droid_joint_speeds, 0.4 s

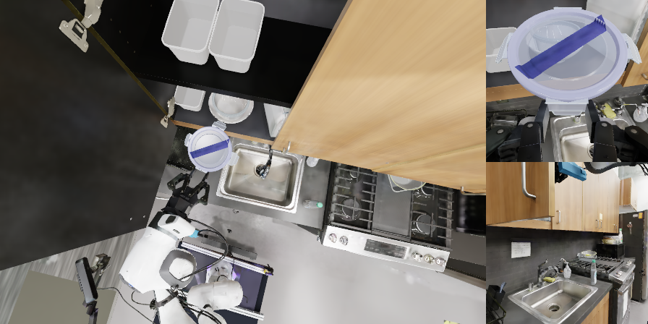R joints 21 -35 5 -118 -43 135 49, 506 153 721, 90 -13 -42, -14 -99 1, 41. Camera 460 -4 1379, 18 5 -98, 27 -96 0

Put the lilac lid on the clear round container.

[0.00, 0.34, -0.09, 0.31, 0.04, 0.05, -0.08, 0.99]
